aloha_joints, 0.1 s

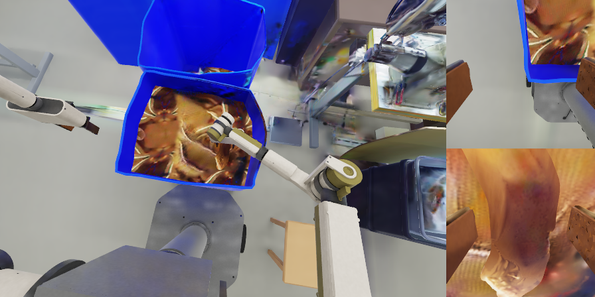R joints -19 85 -64 -104 -81 -123, 527 -102 -83, -3 1 -100, 6 -100 -1, 73. L joints -20 34 -110 -106 102 -57, 416 386 223, 0 0 -100, 2 -100 0, 84. Camera 260 -132 816, 26 4 -96, 16 -99 0
[-0.348, 0.590, -1.925, -1.853, 1.775, -0.988, 1.00, -0.324, 1.477, -1.125, -1.819, -1.413, -2.142, 0.87]

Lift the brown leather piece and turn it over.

[-0.348, 0.590, -1.925, -1.853, 1.775, -0.988, 1.00, -0.348, 1.486, -1.103, -1.836, -1.400, -2.150, 0.86]
